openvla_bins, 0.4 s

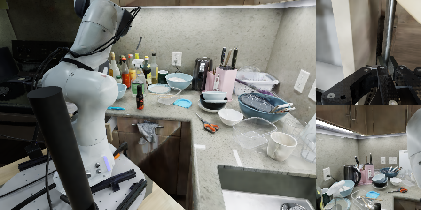R -483 152 1019, -17 66 73, -14 72 -68, 12. Camera 544, 0 -88 -47

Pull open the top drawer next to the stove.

126 132 120 125 128 128 0
